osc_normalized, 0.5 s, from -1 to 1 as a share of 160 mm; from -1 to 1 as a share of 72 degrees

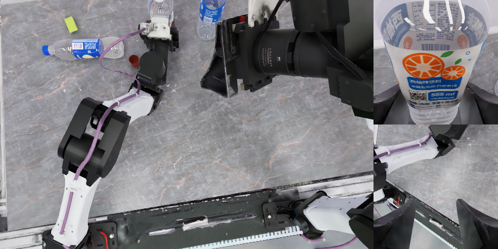R 306 -68 347, 41 58 -70, 38 -81 -44, 55. L 589 18 68, 98 -18 9, -18 -98 1, 53. Camera 157 11 741, 17 -4 -98, -11 -99 2

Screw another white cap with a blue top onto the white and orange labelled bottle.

[0.001, -0.001, -0.003, 0.000, 0.002, 0.000, -0.27, 0.001, 0.001, 0.003, -0.003, 0.001, 0.004, 0.71]
